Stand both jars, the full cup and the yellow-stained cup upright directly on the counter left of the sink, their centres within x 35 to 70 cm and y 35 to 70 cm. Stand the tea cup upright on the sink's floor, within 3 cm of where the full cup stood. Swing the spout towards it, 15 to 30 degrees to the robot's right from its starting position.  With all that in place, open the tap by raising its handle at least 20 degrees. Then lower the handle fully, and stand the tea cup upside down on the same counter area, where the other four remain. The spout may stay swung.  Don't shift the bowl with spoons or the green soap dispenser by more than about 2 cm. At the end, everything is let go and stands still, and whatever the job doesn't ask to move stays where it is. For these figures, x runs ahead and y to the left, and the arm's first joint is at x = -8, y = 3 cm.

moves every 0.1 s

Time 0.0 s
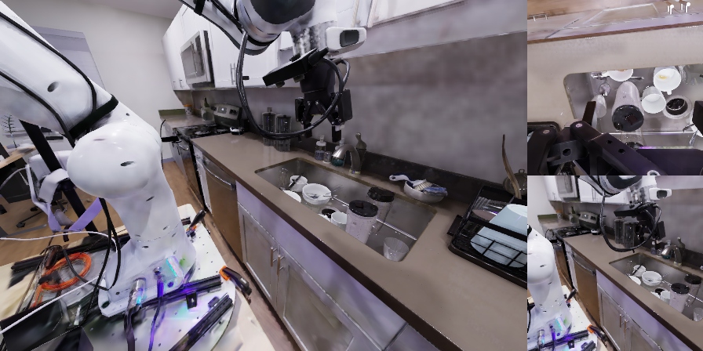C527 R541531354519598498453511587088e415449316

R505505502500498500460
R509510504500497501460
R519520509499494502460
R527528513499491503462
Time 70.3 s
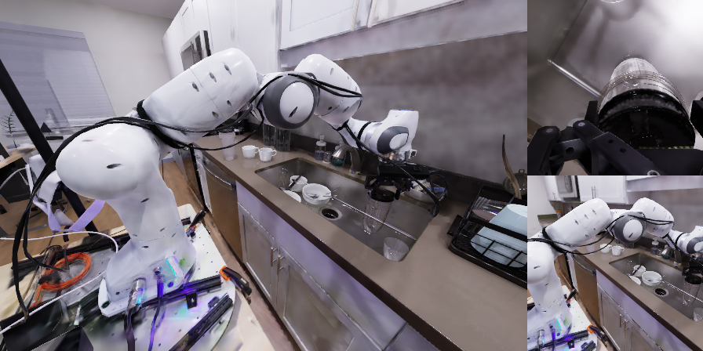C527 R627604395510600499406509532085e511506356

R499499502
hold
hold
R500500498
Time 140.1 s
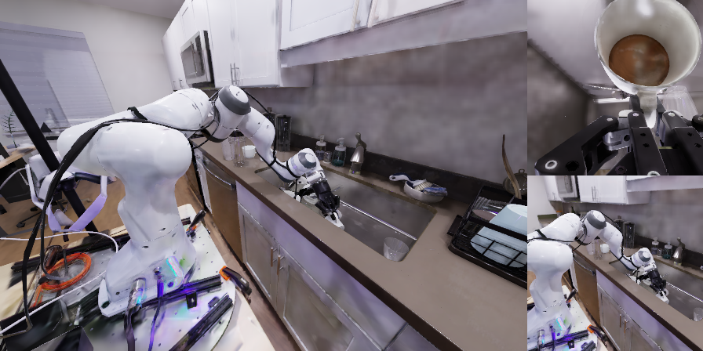C527 R582628393532565431591499541013e469520405

R501502501
hold
hold
hold
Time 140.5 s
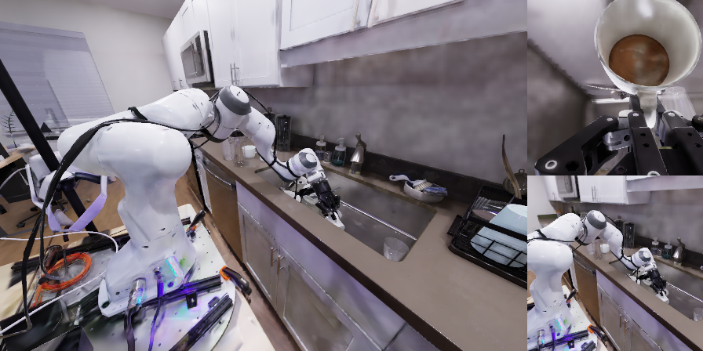C527 R583628393532565431591500541013e469520405

hold
hold
hold
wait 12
R499501499500500500514
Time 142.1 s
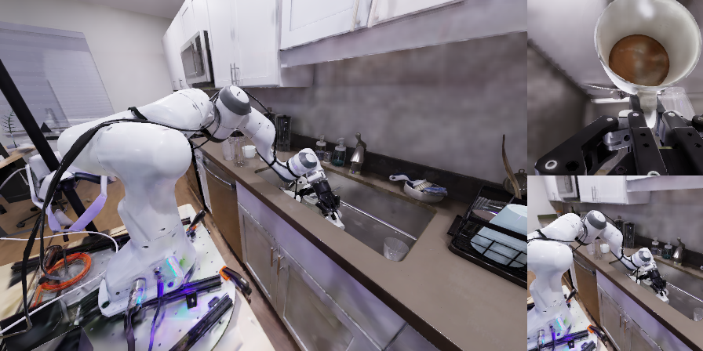C527 R583628393532565431591500542013e469521405

R499501499500500500512
R499501499500500500512
R501499499500500499505
R503496500
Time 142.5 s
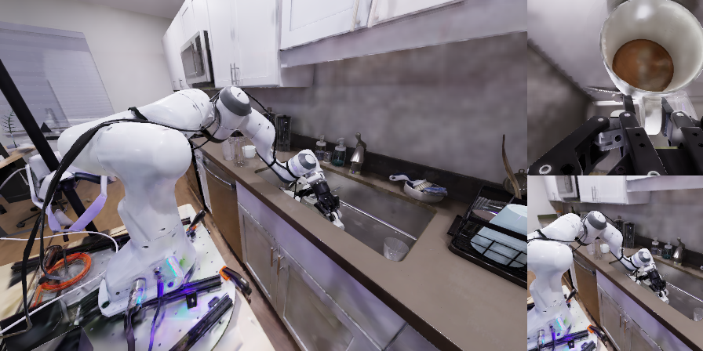C527 R582630393531565431591501542025e469521405

R503495500
R503495500
R503495500
R502496500
R501497501
R500499501
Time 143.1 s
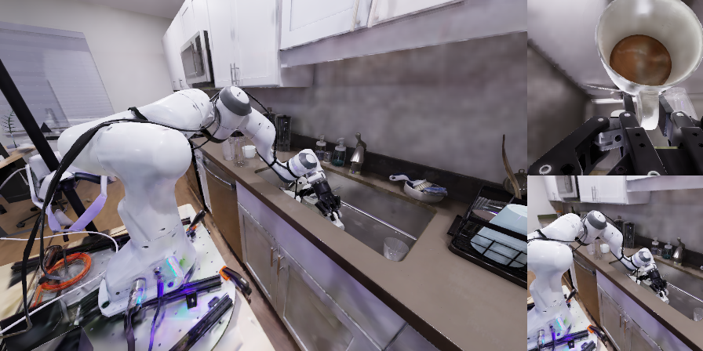C527 R583629393532565431591500542025e469521405

R499499502503500501500
R498499502506500502500
R497499502511501505500
R496499501516501508500
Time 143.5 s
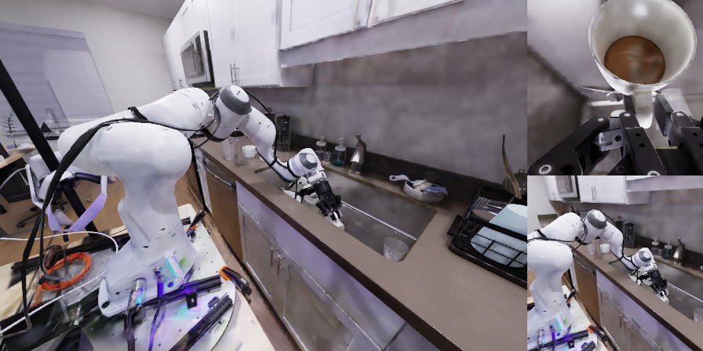C527 R584629394533567434590498543025e470519404

R494499502522501512500
R492500503526501514500
R490499505528501516500
R488498506529501516500
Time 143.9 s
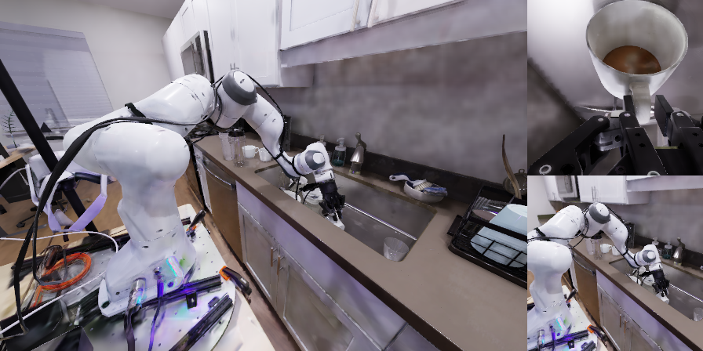C527 R585629393525582449591498542025e476509399

R487498508530500516500
R487498508530500515500
R487498508529499515500
R488497508529499514500
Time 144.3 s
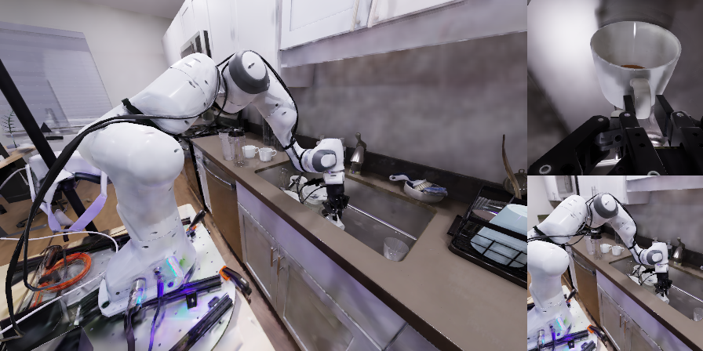C527 R584629394513595473591499541025e485497388

R488497508528499513500
R489497508528499513500
R489498508528499513500
R490498508528499513500
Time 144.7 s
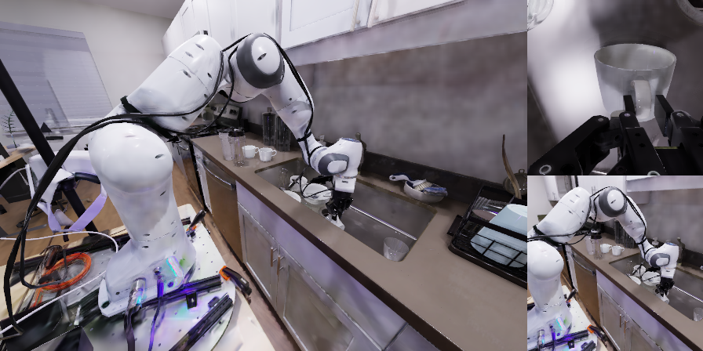C527 R584629395502600499591499540025e494491375

R490498507528499513500
R489498507528499513500
R490497509528499513500
R492497510528499513500
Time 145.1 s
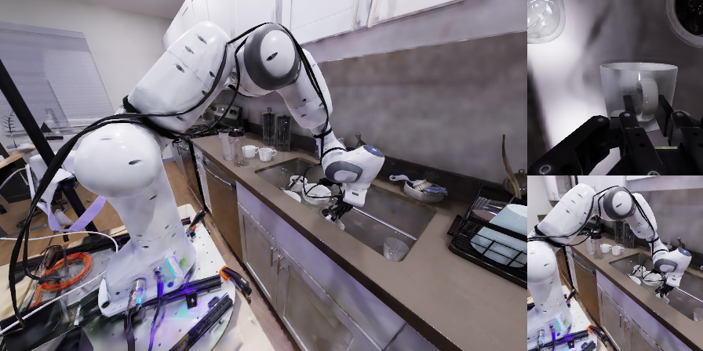C527 R582630394491597525592499540025e501490362

R495497511528499513500
R497498511528499513500
R499500511528500513500
R500503512528500512500
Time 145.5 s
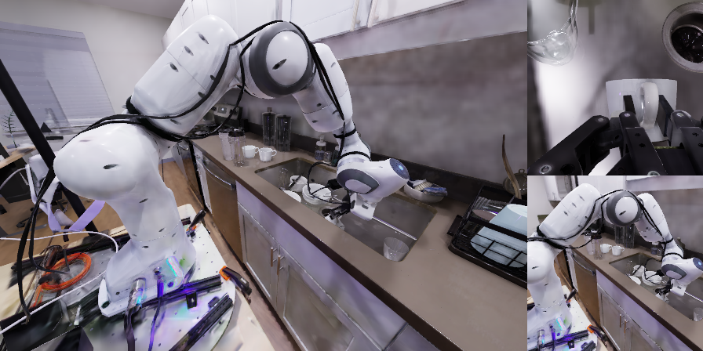C527 R580627395480586548592500540025e507492350

R501505512527500511500
R502506512525500511500
R503506511521500509500
R504505511517500507500
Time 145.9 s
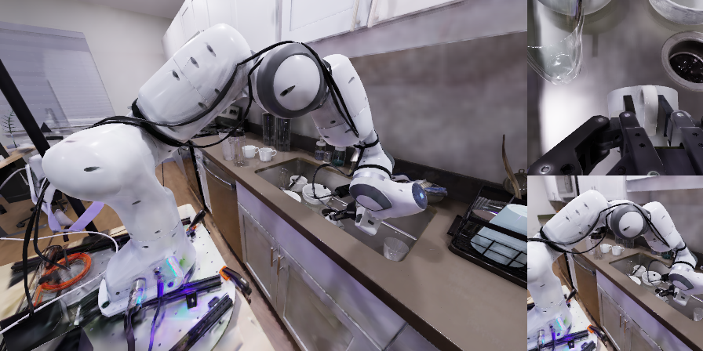C527 R580628395472572564592500540025e512498342

R504505511512500504500
R504503511508500503500
R503502511506500502500
R502501510505500502500
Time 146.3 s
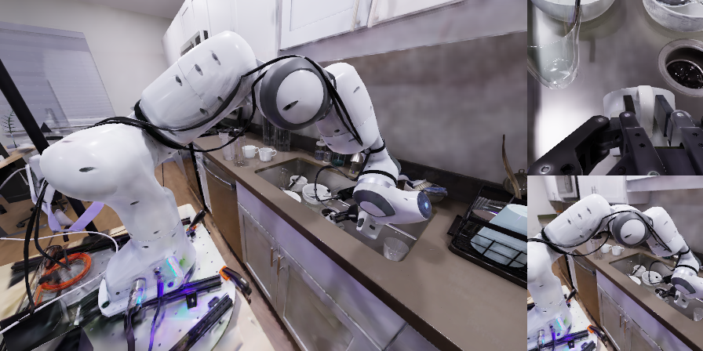C527 R580628396471568568592499540025e513502340

R501502508504500502500
R501503504503500502500
R501504502
R501503500
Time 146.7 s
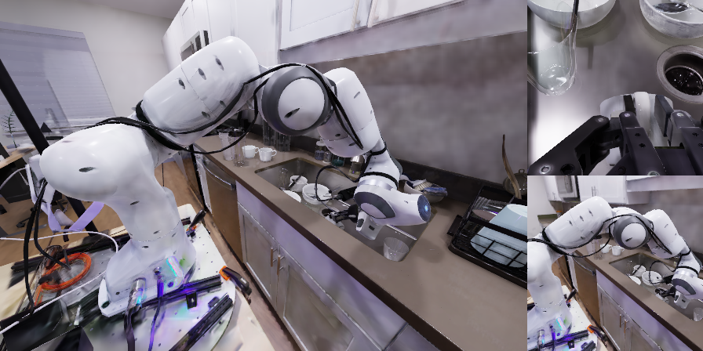C527 R581629398470565570592500540025e514504340

hold
hold
R499498500
R499498500
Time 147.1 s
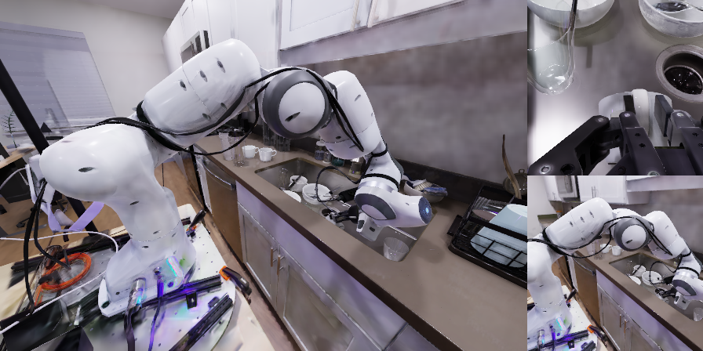C527 R581629398470565570592499540025e514505339

R498498500
R498498500
R498498500
R498498500
R498498500
R498498500
R498498499
R498499499
R498499499
R498499499
R498500499
R498500499
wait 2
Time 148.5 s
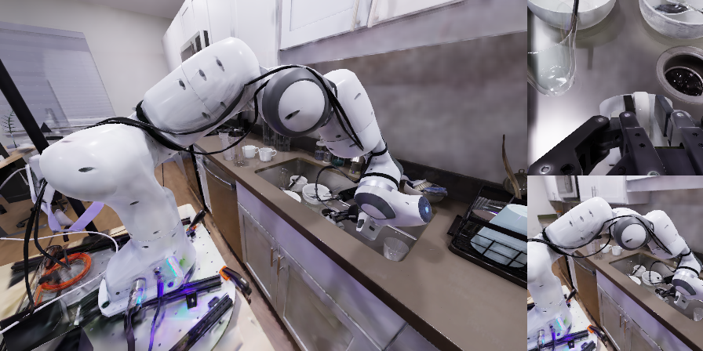C527 R581629398470565570592500540025e514505339

hold
hold
hold
R501501499500500500475
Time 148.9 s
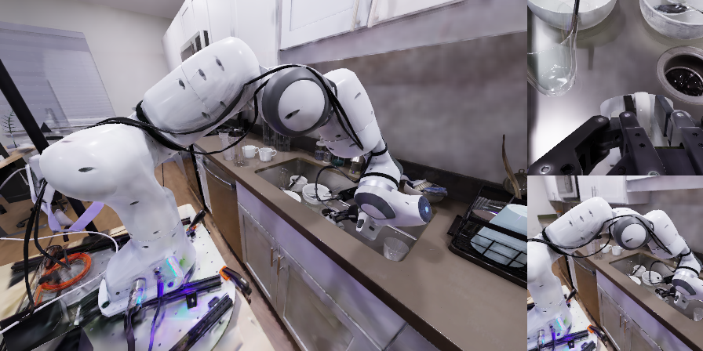C527 R580628398470565570592500540024e514504339

R501501499500500500475
R501501499500500500477
R501501499500500500486
R501501499500500500486
R501501499500500500486
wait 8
R501493499499499499490
R501485499498498499490
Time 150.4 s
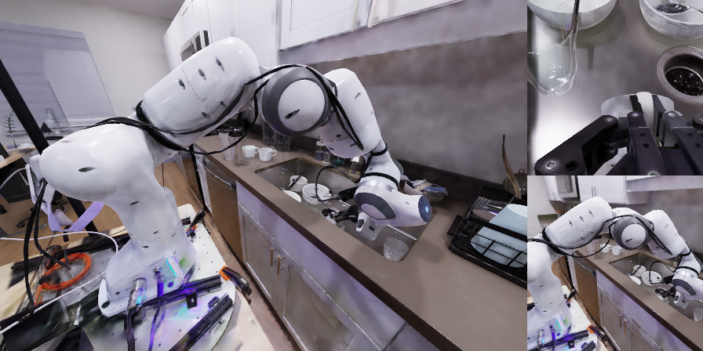C527 R581628398470565570592500540013e514504340

R499468500497494498490
R497452502495490497490
R489439508493484495490
R482433511491480493490
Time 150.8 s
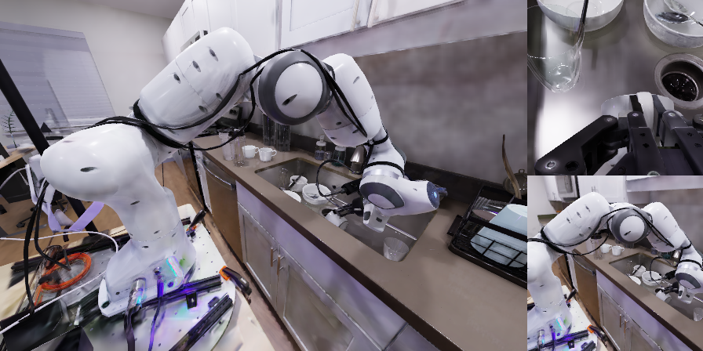C527 R582619397467568565587497549013e512499341

R474438514490477492490
R468445515490476491490
R464453514490476490490
R463458513491475489490
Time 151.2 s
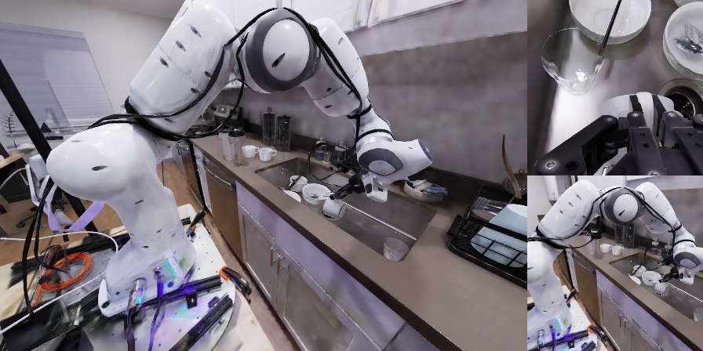C527 R576604403461577550573494568013e505487346

R463462512493475488490
R464463512494474487490
R465465512496474486490
R467467513497475485490
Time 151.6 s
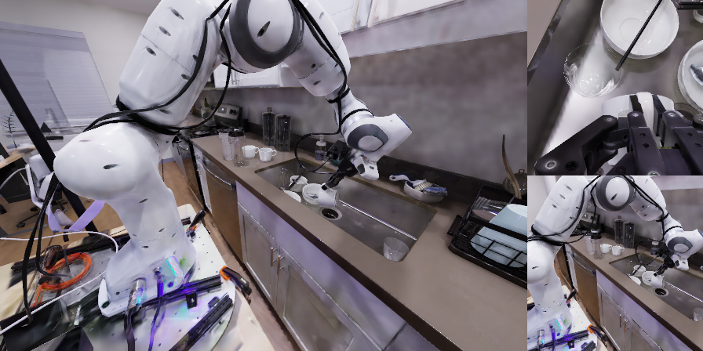C527 R568595407459584535554491584013e497478351

R467470515498475484490
R467472517499475483490
R466475519501474483490
R466476520502474483490
